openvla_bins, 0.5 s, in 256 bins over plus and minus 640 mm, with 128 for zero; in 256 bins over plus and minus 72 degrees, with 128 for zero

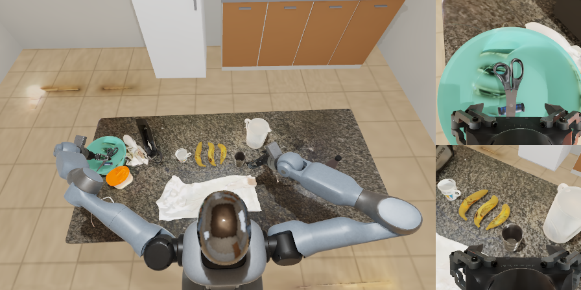R 181 62 1154, -33 -5 94, 82 -51 26, 103. L -680 77 1346, 8 16 98, 99 14 -10, 102. Camera 1280, -1 -51 -86

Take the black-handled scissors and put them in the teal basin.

128 128 128 128 128 128 254 135 125 105 121 139 135 255
